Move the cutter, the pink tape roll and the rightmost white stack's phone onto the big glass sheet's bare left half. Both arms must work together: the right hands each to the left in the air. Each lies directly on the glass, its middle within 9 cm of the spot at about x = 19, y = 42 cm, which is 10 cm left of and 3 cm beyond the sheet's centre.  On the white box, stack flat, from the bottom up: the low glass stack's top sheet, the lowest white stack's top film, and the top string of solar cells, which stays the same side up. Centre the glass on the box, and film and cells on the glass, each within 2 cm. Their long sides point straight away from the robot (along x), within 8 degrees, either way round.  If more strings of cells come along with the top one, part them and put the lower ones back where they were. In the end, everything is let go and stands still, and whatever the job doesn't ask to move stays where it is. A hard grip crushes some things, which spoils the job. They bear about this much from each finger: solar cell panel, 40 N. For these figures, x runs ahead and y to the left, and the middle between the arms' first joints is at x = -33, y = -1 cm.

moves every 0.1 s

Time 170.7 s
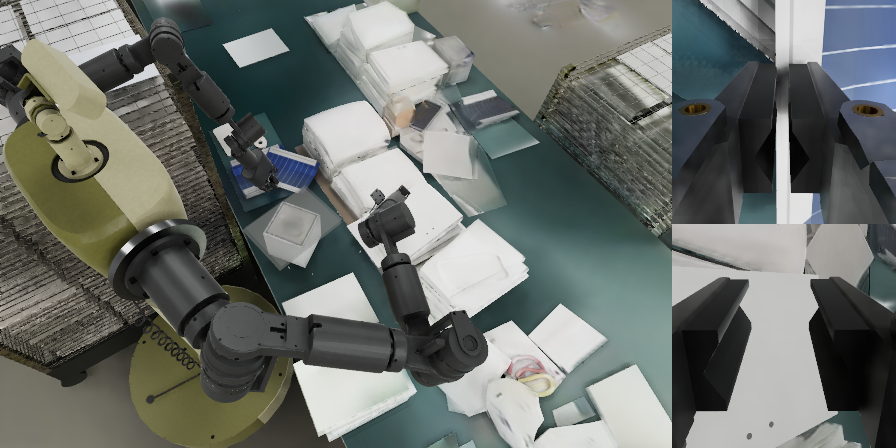C558 R546747425529564571565433534025e544684297 L452799475518593533536463585005e410655463

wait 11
L499498500
L499495500
L500491501e495497515
L499488502e493496519
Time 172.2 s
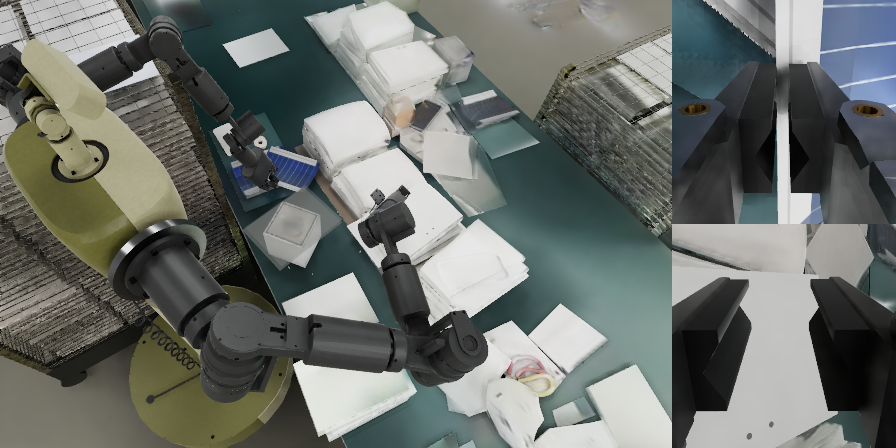C558 R546747425529564571565433534025e544684297 L452796475518593532537463585005e409653465

L498486503
L499484502
L500490502
L500497502e497501508
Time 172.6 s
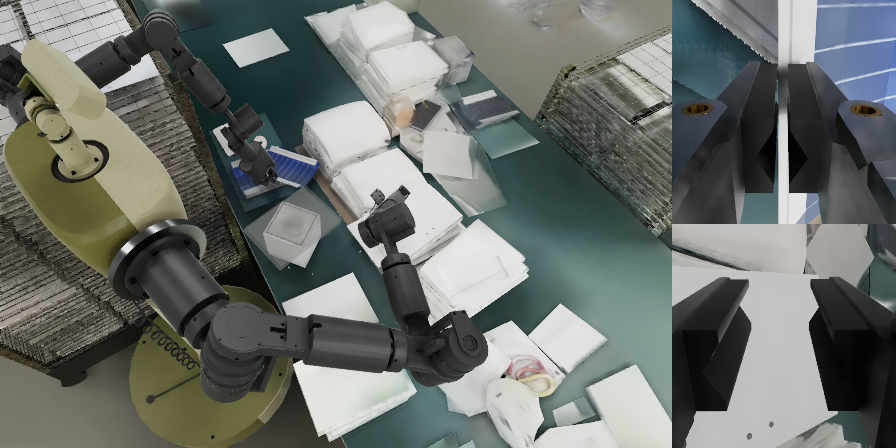C558 R546747425529564571565433534025e544684297 L452792476519593533537463585004e408650468

Le498503507
hold
hold
hold
L500503499
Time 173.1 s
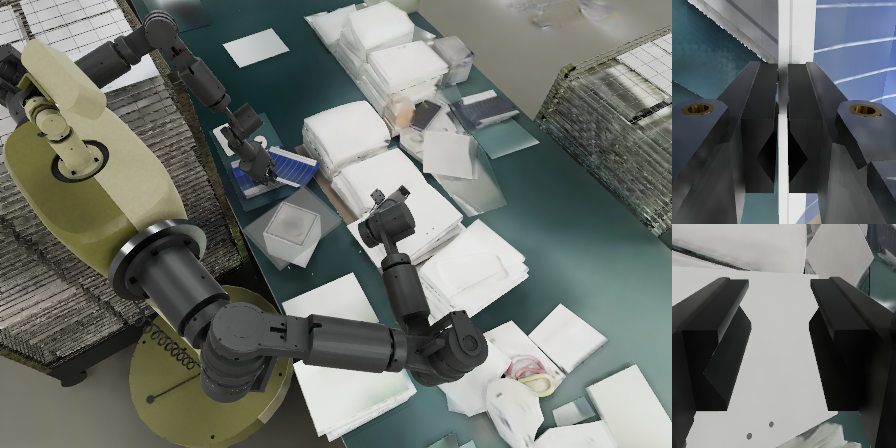C558 R546747425529564571565433534025e544684297 L452792476518593533537463585004e407651470

L500505499
L500506499
L501505500e497512511
L501505499e496514514
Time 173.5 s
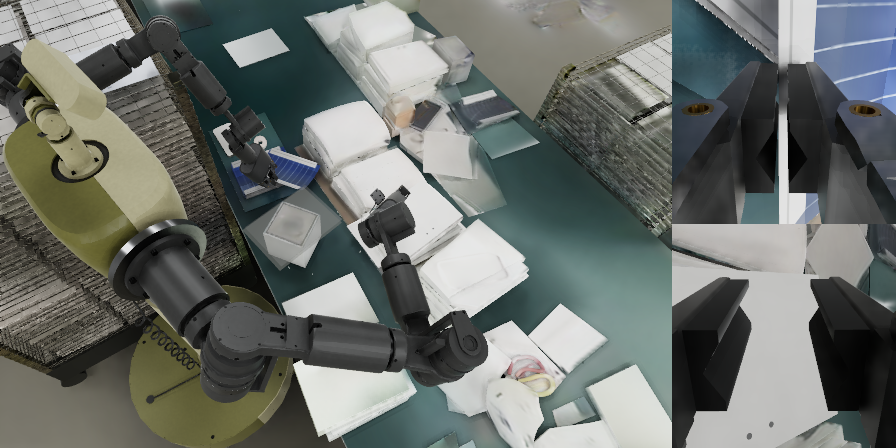C558 R546747425529564571565433534025e544684297 L452794475519593532538463585004e407654471

L500505499
L500505500
L501504500
L500503499e497510508
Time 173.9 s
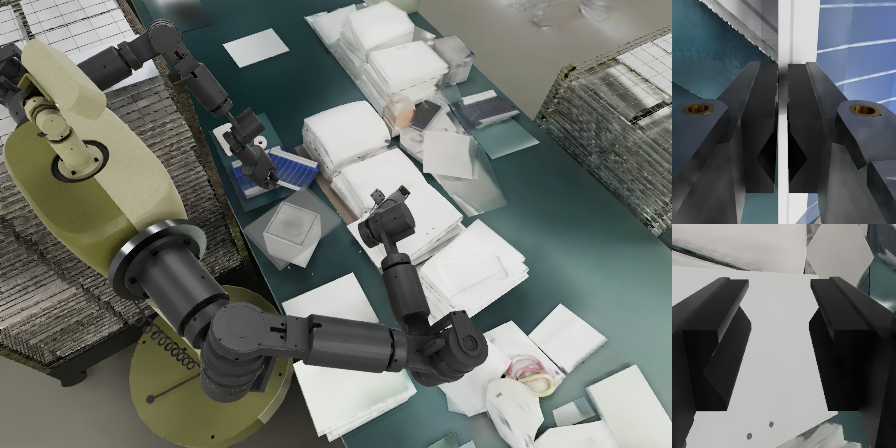C558 R546747425529564571565433534025e544684297 L453796475518593532537463585004e407657473

L500503499e496511510
L500503500
L500502500
L500502500
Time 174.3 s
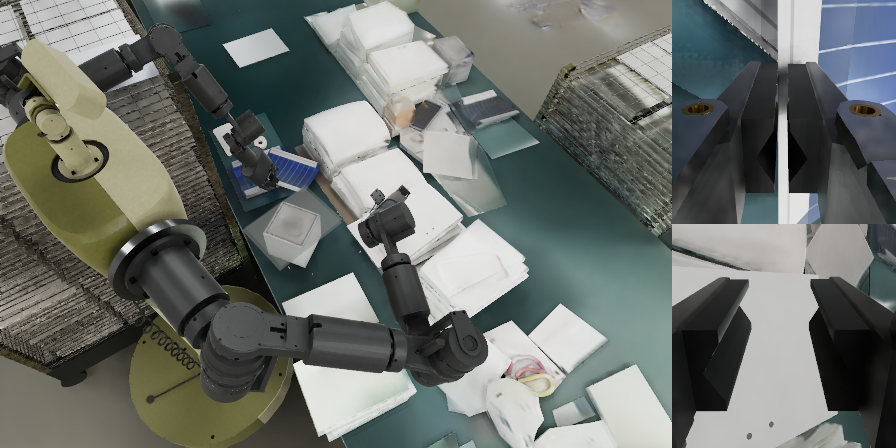C558 R546747425529564571565433534025e544684297 L453797475518593532537463585004e406660475

L500503500e497508507
L500503500e496510509
L500503501
L500502500
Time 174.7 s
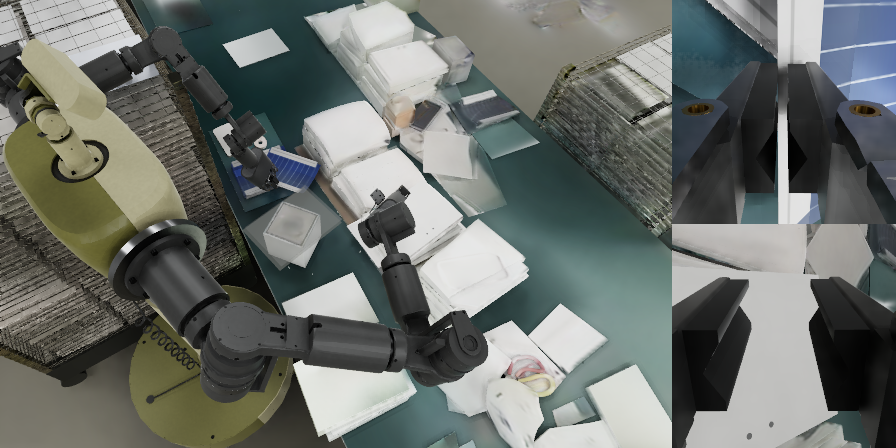C558 R546747425529564571565433534025e544684297 L453798475518593532538463585004e405662477

L500502500
L501502500
L501502500e497508506
L500503500e496510507
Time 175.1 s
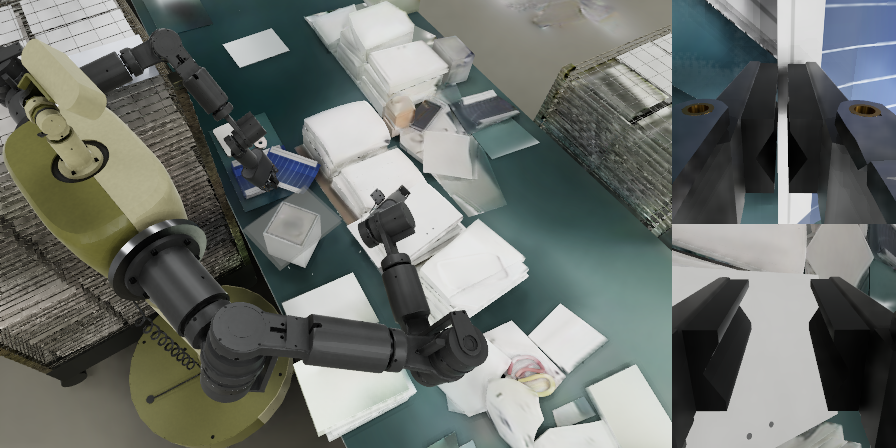C558 R546747425529564571565433534025e544684297 L453799475518593533538463585004e404664478

L499502501
L500500500500500500500
L500500500
hold
hold
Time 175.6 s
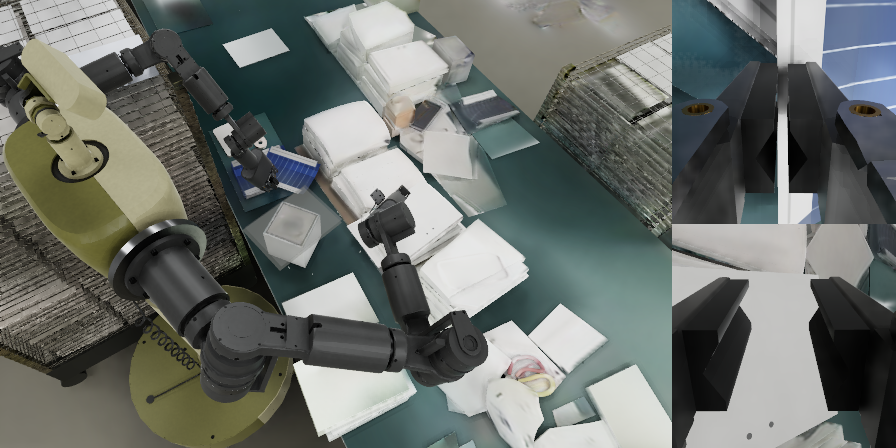C558 R546747425529564571565433534025e544684297 L453799475518593532538463585004e404664478

L500500500500500500517
L500500500500500500517
L500500500500499500514
hold
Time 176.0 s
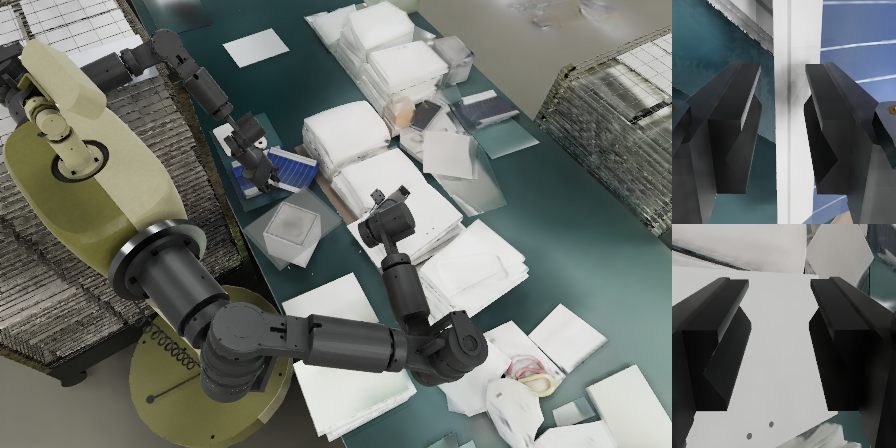C558 R546747425529564571565433534025e544684297 L453799475518593532537463585019e404665478

hold
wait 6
L500493499e502490497
L498480498501500498500e505474490
L497477498502500498500e505471487
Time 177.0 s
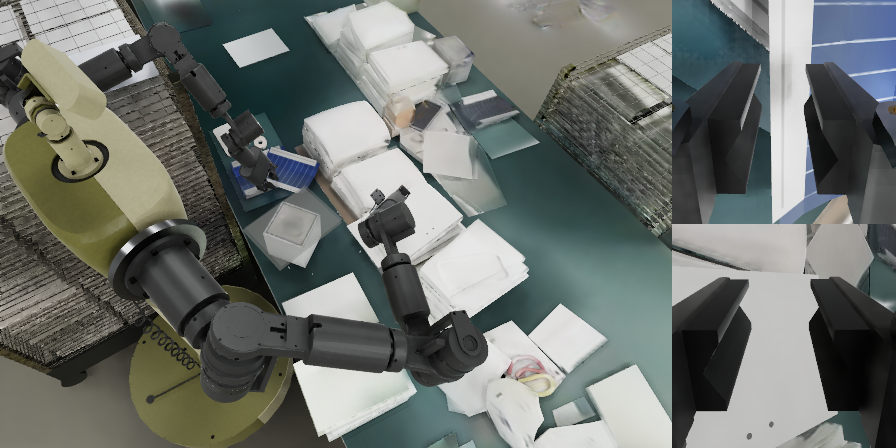C558 R546747425529564571565433534025e544684297 L452794474519592534536462585019e405659476

L499487500e503485492
L501497501
hold
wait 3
L500509501501499499500e506503488
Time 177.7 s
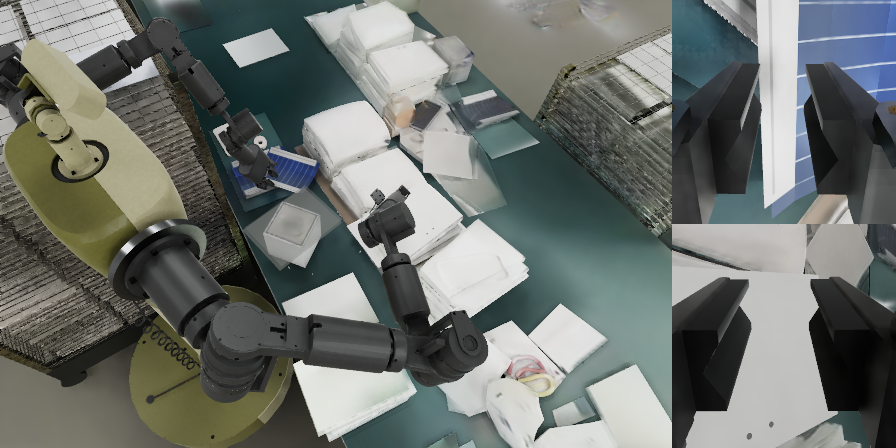C558 R546747425529564571565433534025e544684297 L452793475520592535536460585019e406656473

L500525505503499497500e515508467
L501526507504500497500e515509464
L500512505e507505482
L500502500
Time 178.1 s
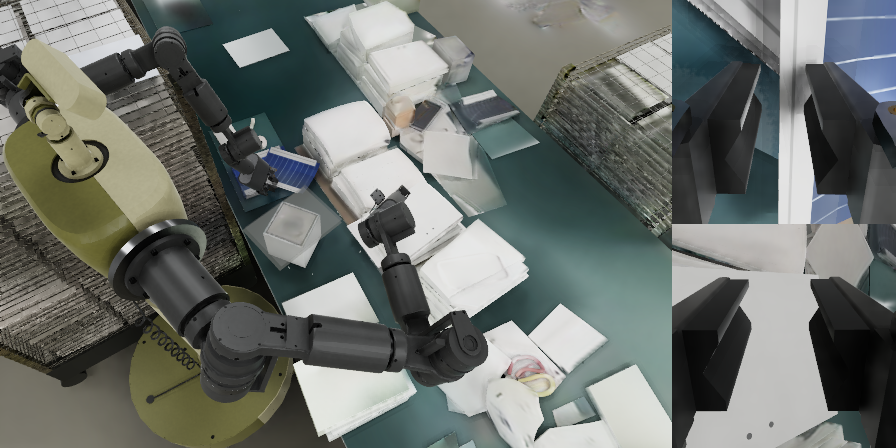C558 R546747425529564571565433534025e544684297 L451801476522590538534457584019e411659463

hold
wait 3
L500500501e499499502
L501499503e499498503
L501499503e499498502
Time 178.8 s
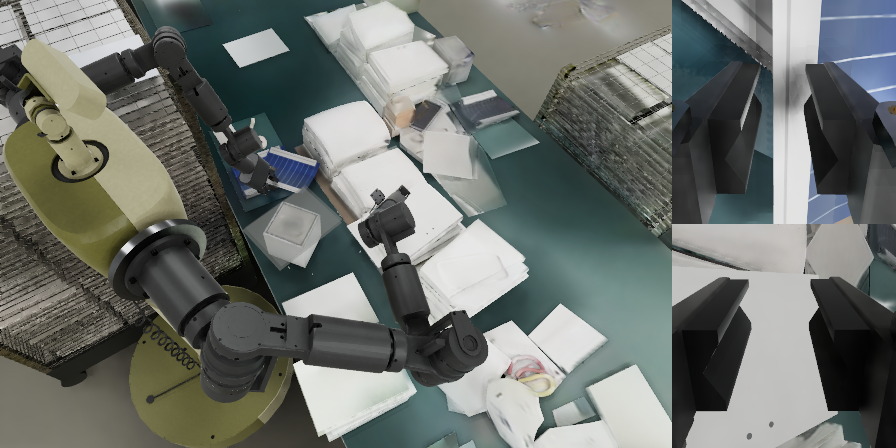C558 R546747425529564571565433534025e544684297 L452800476522590538534456583019e410659464

Le500498501
hold
hold
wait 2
L500500500499500500492
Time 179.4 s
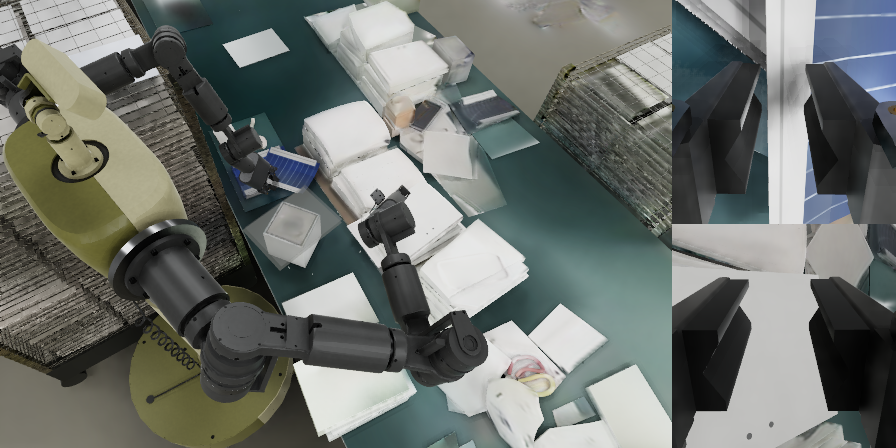C558 R546747425529564571565433534025e544684297 L452800477522590538534456583019e410659464

L500500500500500500492
L500500500500500500493
hold
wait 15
L500500500500500500506
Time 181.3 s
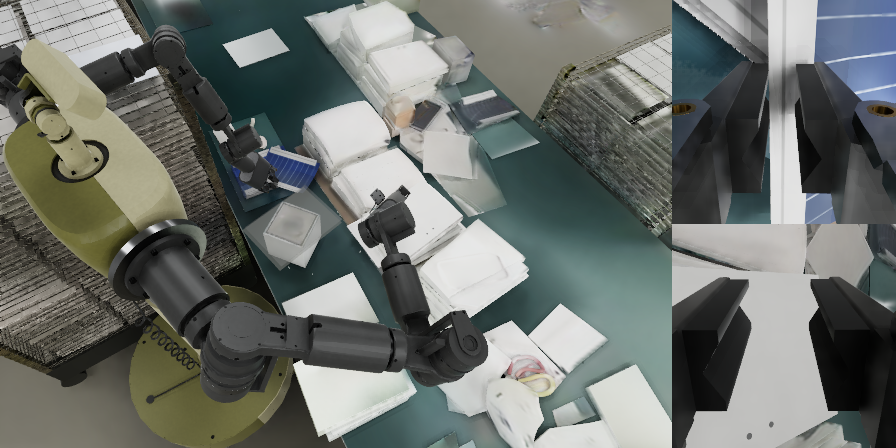C558 R546747425529564571565433534025e544684297 L452800477522590538534457583011e410658464

L500500500500500500506
L500500500500500500505
hold
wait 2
L500500500500500500494
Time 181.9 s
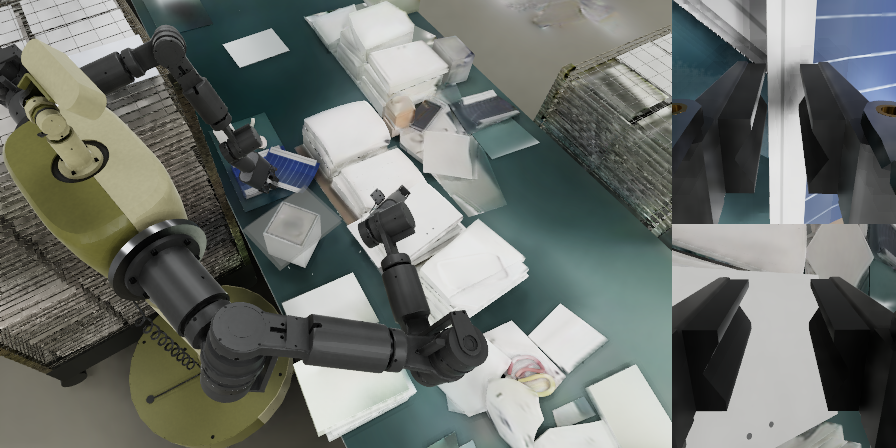C558 R546747425529564571565433534025e544684297 L452800477522590538534457583014e410658464

L500500500500500500493
L500500500500500500495
hold
hold
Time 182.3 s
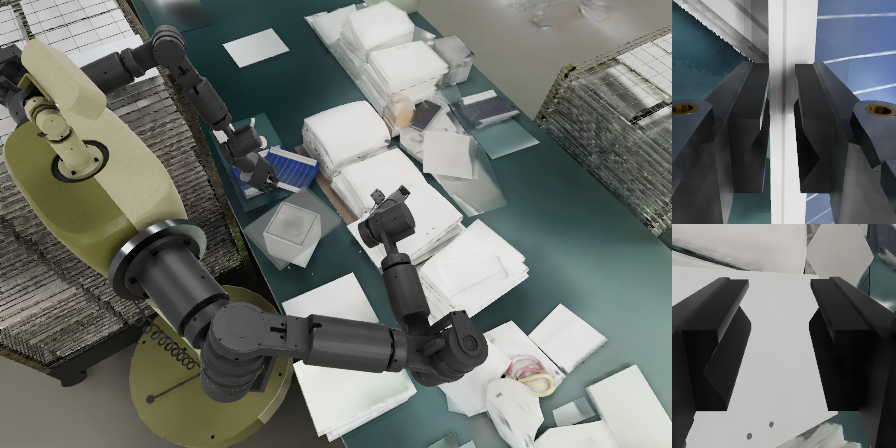C558 R546747425529564571565433534025e544684297 L452800477522590538535457583010e410658464

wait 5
L500494501e500494500
L501484503e498484500
L502482504e498482501
L501490503e499491501
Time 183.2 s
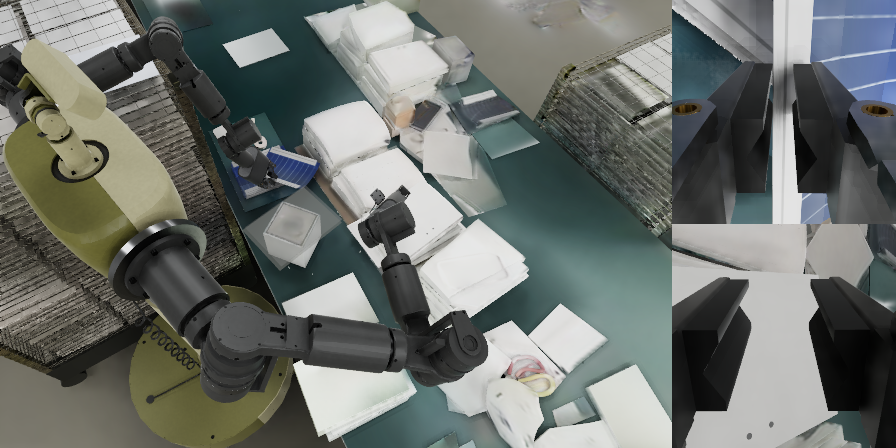C558 R546747425529564571565433534025e544684297 L452795478521590538534457584009e410654464

L500497501
L500500501
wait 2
L501498500501500499500e501499495
L501495501504500498500e504497486
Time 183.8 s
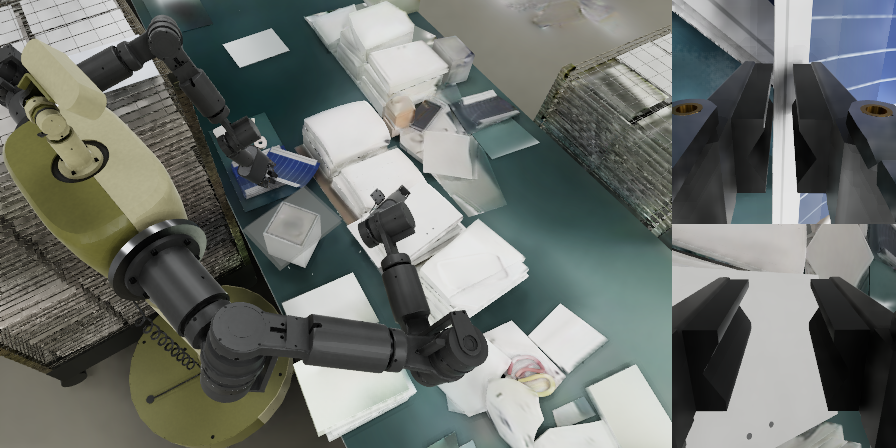C558 R546747425529564571565433534025e544684297 L452794478522589539533456583008e410653464

L500494501504500498500e504497485
L500497501e502498493
hold
hold
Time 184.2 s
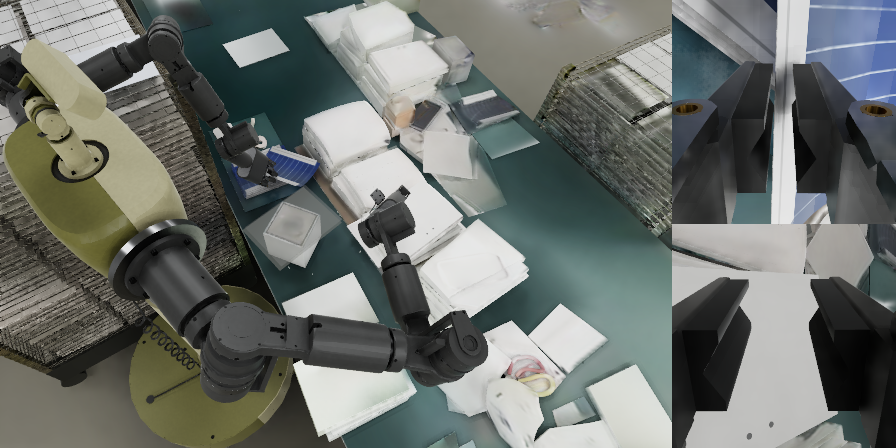C558 R546747425529564571565433534025e544684297 L452793478524588541533453582008e411652460

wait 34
L499507498e501507500
L499519494499500501500e502518501
L498522493e502520501
L498512496e501510500
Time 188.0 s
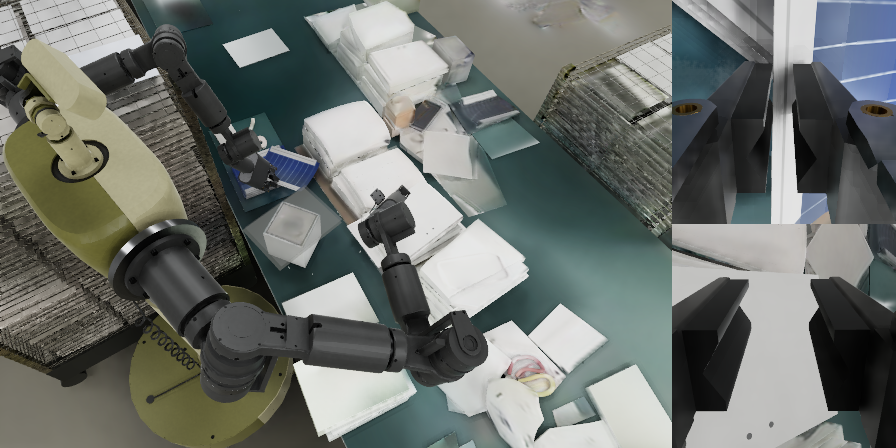C558 R546747425529564571565433534025e544684297 L453799477524588540534454582009e411657461

L499503499
hold
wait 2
L500500500499500500510
L500500500499500500510
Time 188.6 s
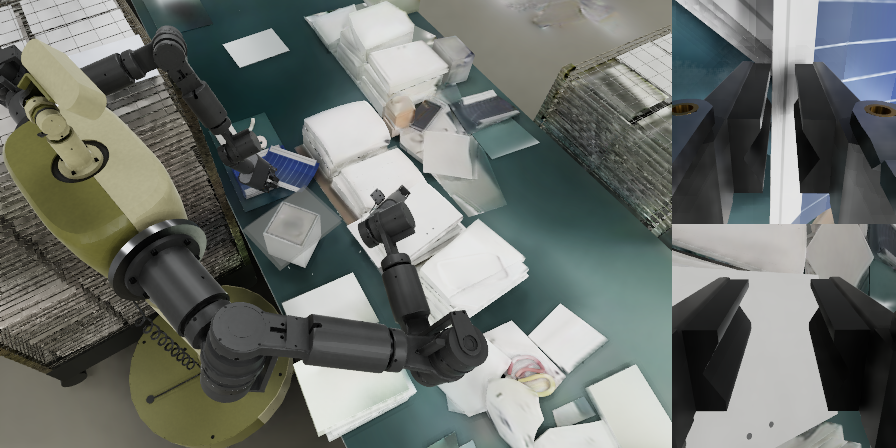C558 R546747425529564571565433534025e544684297 L453799477524589540533454582012e411658460

L500500500500500500509
hold
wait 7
Le500500500
L500502500e500502500
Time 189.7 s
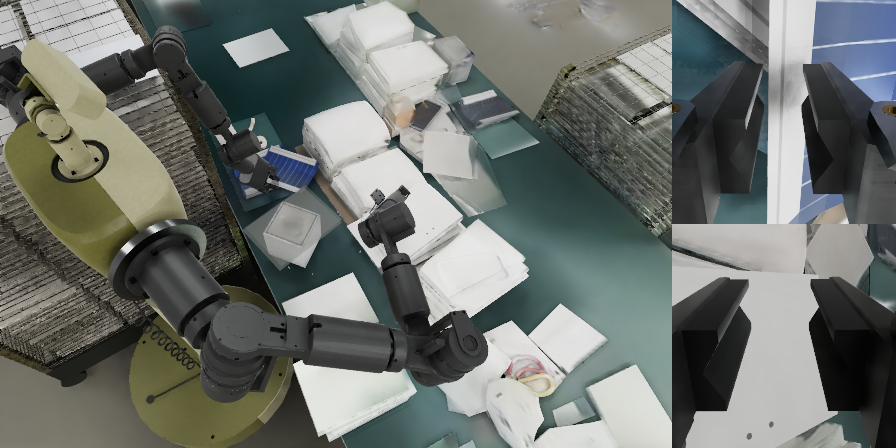C558 R546747425529564571565433534025e544684297 L453799477524589540533454582017e411658461

L500502500e500502500
Le500501500
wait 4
L500500501e500500501
L501500501e500500501
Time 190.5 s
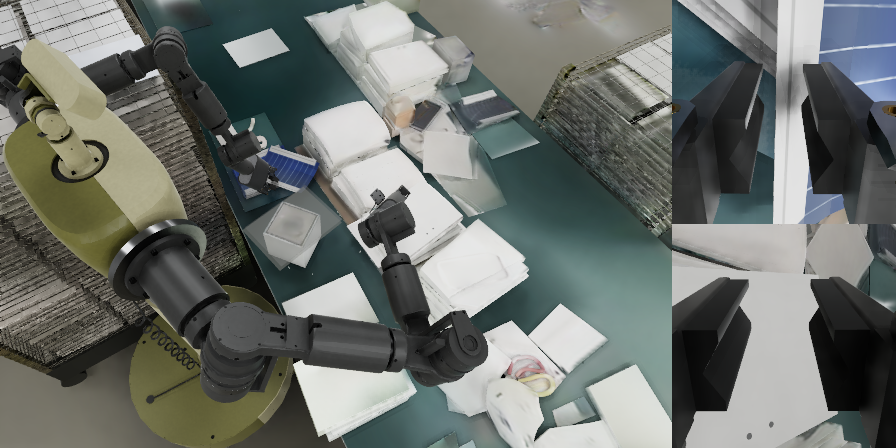C558 R546747425529564571565433534025e544684297 L452800476523589540533454582017e411658461

L501499501e500500501
Le500499501
hold
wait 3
L500500501500500500488
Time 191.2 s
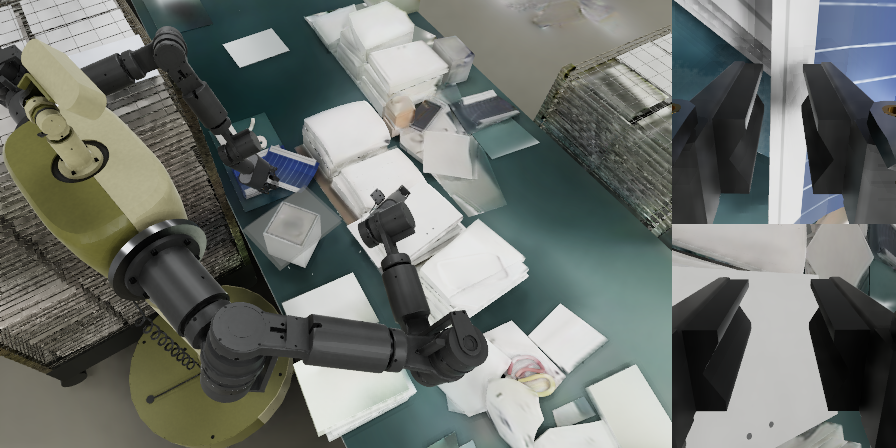C558 R546747425529564571565433534025e544684297 L452800477523589540533454582015e411658461

L500500500500500500488
L500500500500500500493
hold
hold
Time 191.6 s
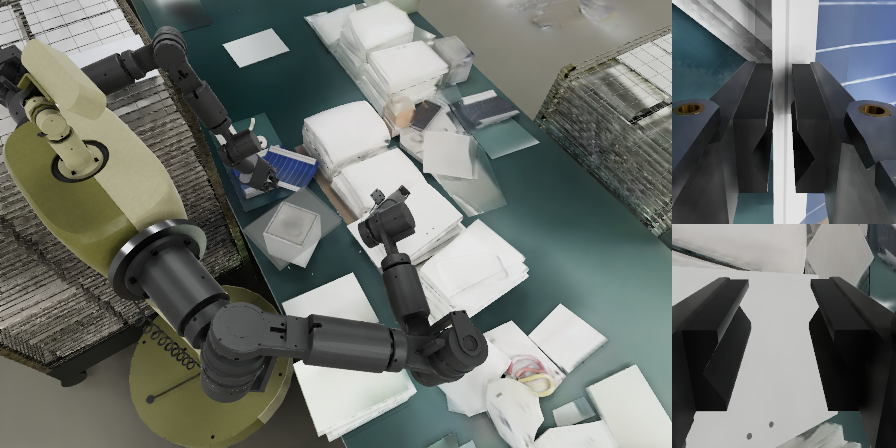C558 R546747425529564571565433534025e544684297 L452800477523589540534454582008e411657461

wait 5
L501490502501500500500e500492499
L501471506503500499500e498475495
L501467507504500498500e498473494
L501482504e499486497
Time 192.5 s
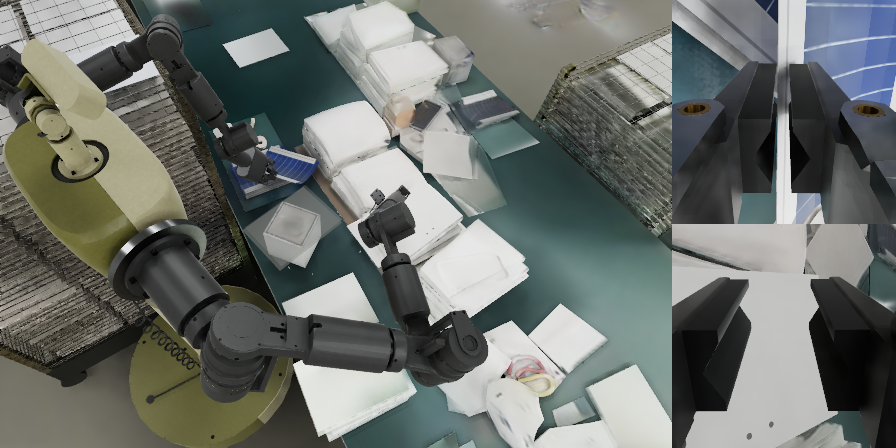C558 R546747425529564571565433534025e544684297 L452791479524587543532451581005e411651460

L501496502
hold
hold
hold
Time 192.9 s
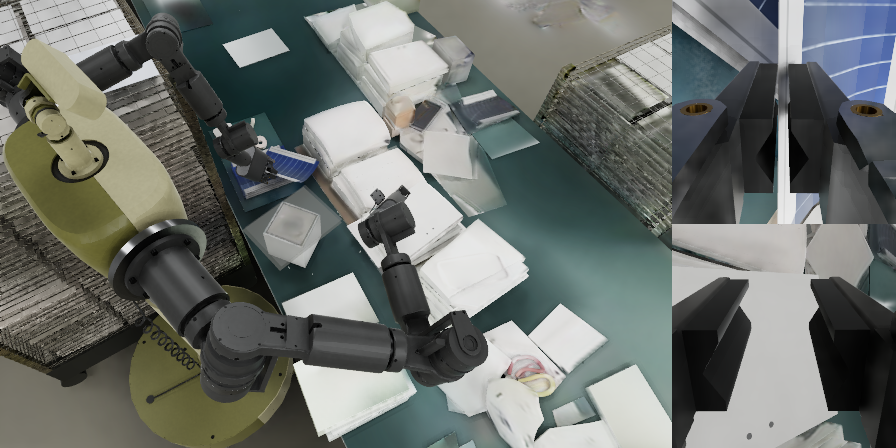C558 R546747425529564571565433534025e544684297 L452790479524587543532451581005e411650460

L498497501503500500500e501501498
L497491502508500498500e502505494
L499486502511500496500e503507491
L503487500509501496500e502506492
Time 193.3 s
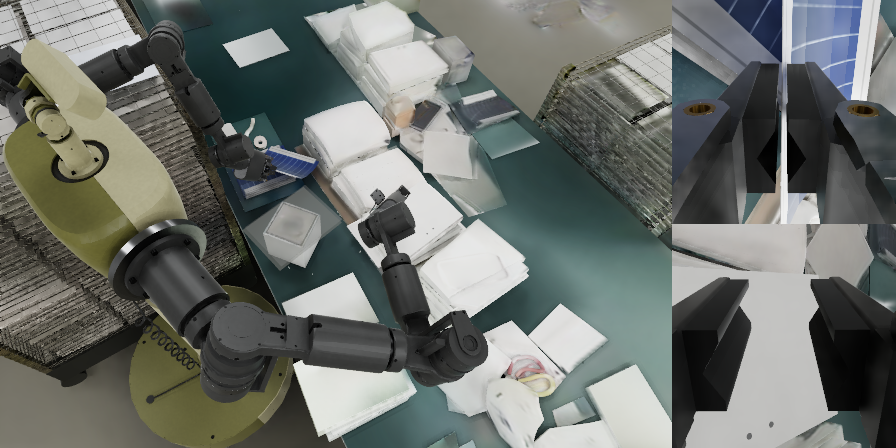C558 R546747425529564571565433534025e544684297 L452786481527581552529442576003e411652458

L502494499504500498500e501503496
hold
hold
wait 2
L501496502e499496501
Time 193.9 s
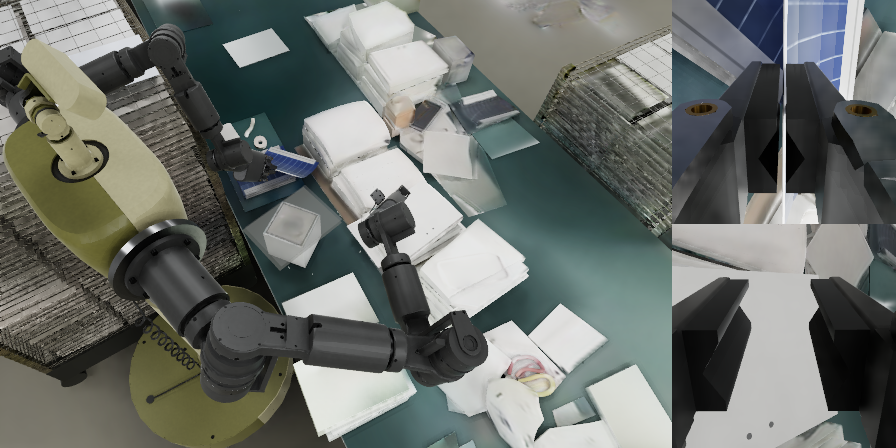C558 R546747425529564571565433534025e544684297 L453785480528579555528438574003e412652457

L502488507502500499500e498490500
L503486509e498489499
L502492505e499494500
L500498501
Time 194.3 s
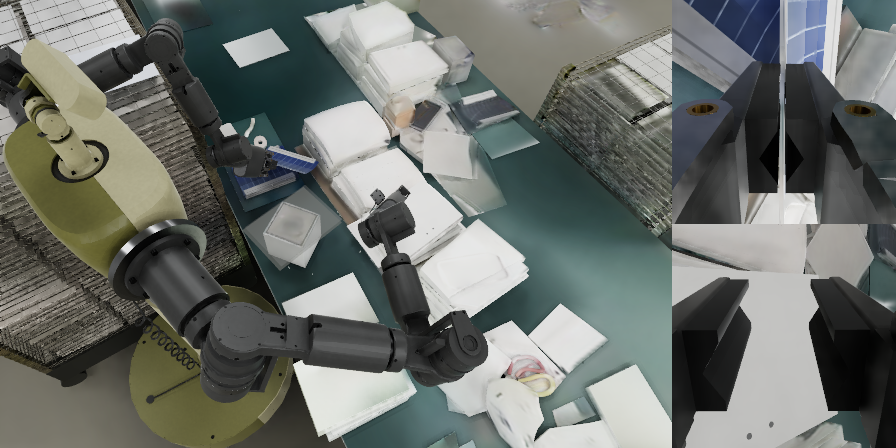C558 R546747425529564571565433534025e544684297 L453781482529577556528437572002e411649456

hold
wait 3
L499494498e499494498
L497482494e497483497
L496479493e496481497
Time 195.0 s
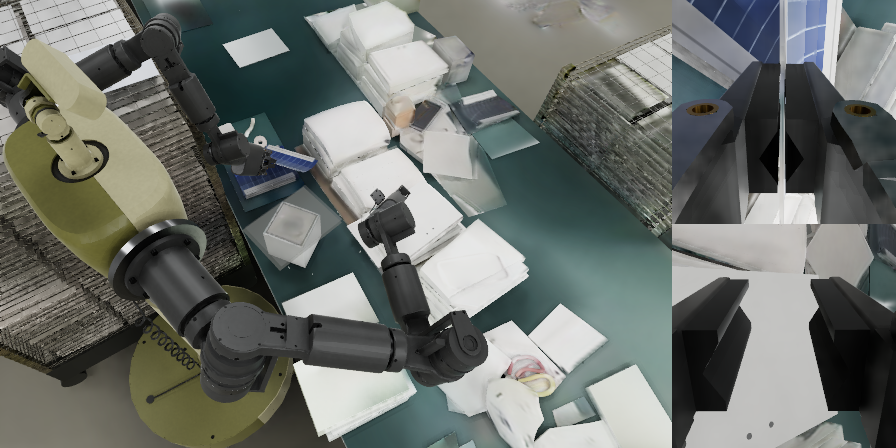C558 R546747425529564571565433534025e544684297 L453778481529578556528437573002e411646456

L498488497e498490498
L500497500
hold
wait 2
L500498499500501500500e499497500
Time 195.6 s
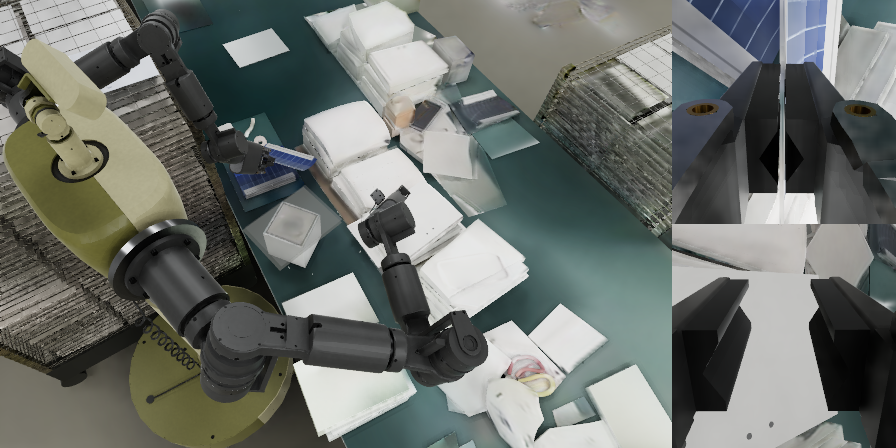C558 R546747425529564571565433534025e544684297 L452774480529577556528437572002e410642456

L501493495498503501500e496488501
L503485490496506503500e492477504
L507476485494508504500e487467506
L510469478492510503500e482460506
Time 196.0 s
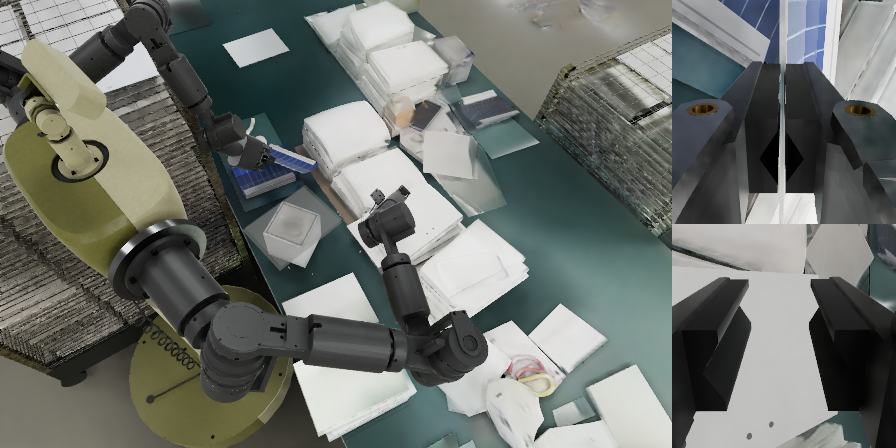C558 R546747425529564571565433534025e544684297 L453769476530582549537442573002e407635457

L513463472491513501500e477456504
L515457467491515499500e474455502
L516454463492515497500e472457500
L515454464494515496500e472463498
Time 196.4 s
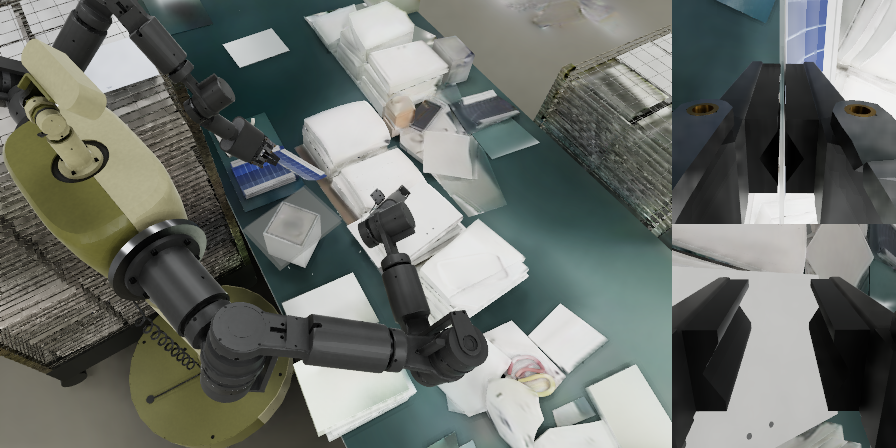C558 R546747425529564571565433534025e544684297 L460750460540587529555452568002e395615458

L512459466495514496500e474469497
L510468474497510496500e480477497
L506480485498506497500e488487498
L502492494e494494499
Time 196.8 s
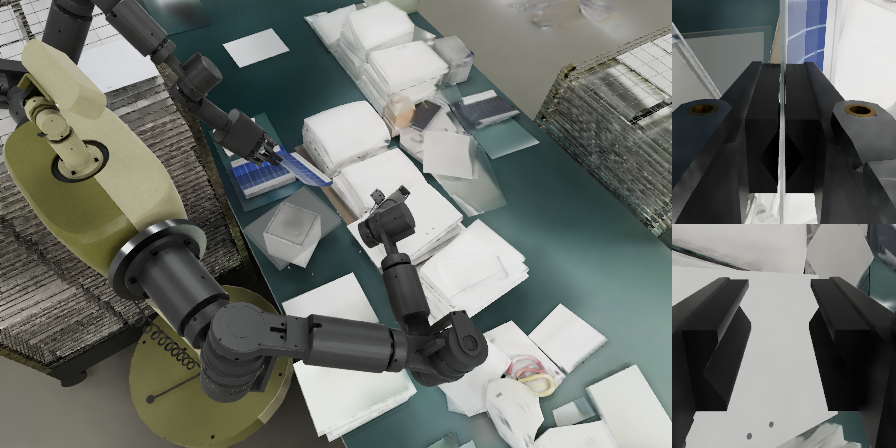C558 R546747425529564571565433534025e544684297 L463738451548586519562452562002e388606457

L501498499
hold
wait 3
L502501499500501500500e501500499
L506503497500505499500e502502501
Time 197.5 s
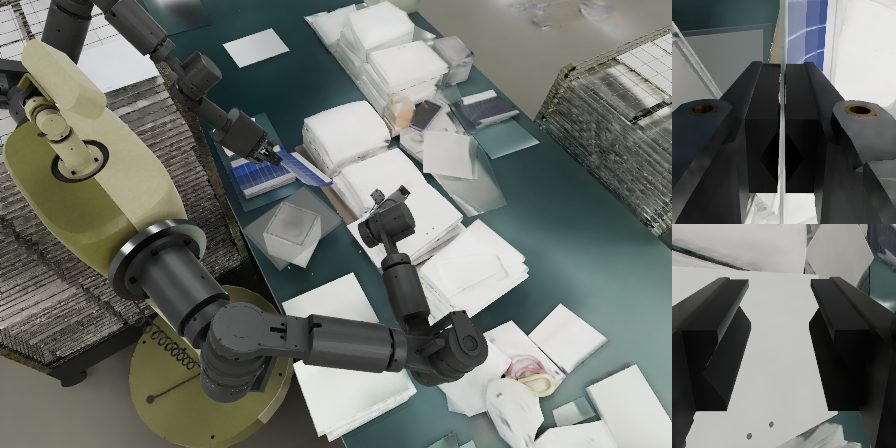C558 R546747425529564571565433534025e544684297 L464738450548586518563452561002e388606457

L512505495500511499500e504505505
L517507492500516499500e505507508
L521508490500519497500e507510510
L521510489501523496500e508512512
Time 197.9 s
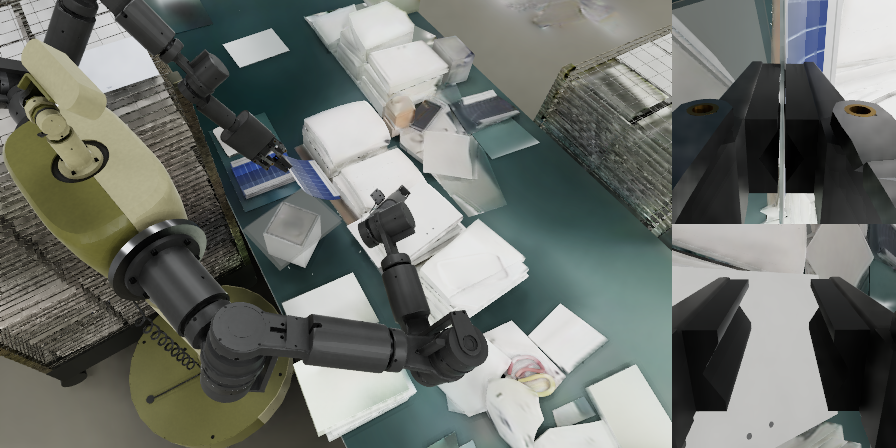C558 R546747425529564571565433534025e544684297 L471742446554584505575449543002e390610460

L520511488502527495500e508514514
L517512487502529495500e509516515
L511513487503531494500e509517516
L505513487504532493500e507520523
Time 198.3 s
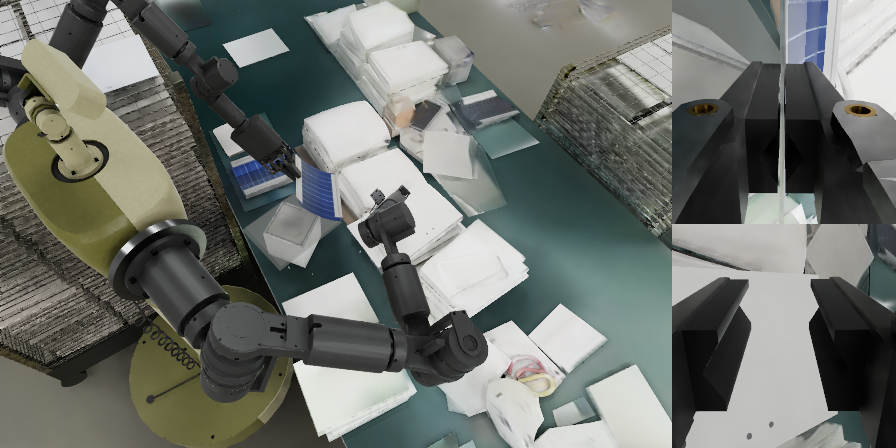C558 R546747425529564571565433534025e544684297 L477746441558580484581442507002e393616465

L504513485505537489500e509522520
L494514487501530491500e514513495
L495509489502531488500e512516500
L488509490501526490500e507519510
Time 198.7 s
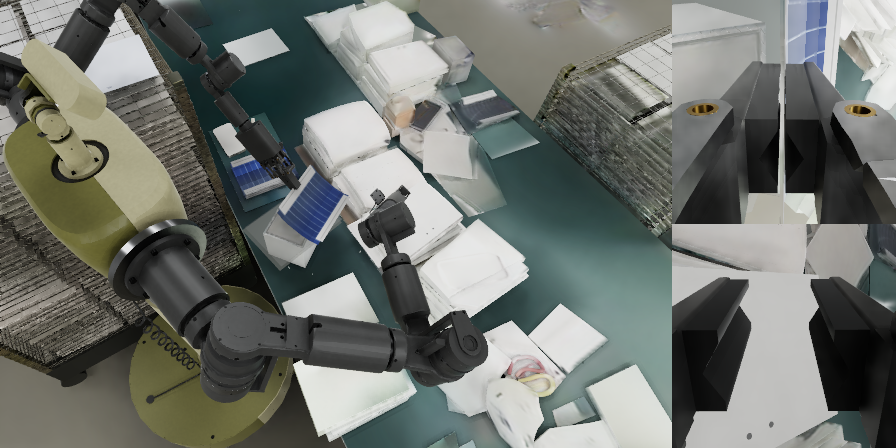C558 R546747425529564571565433534025e544684297 L474752436556573461566432468002e396624472

L481510491501523492500e505517511
L480509492500520493500e504515510
L482506493500516494500e503512508
L485504495500511496500e502509505
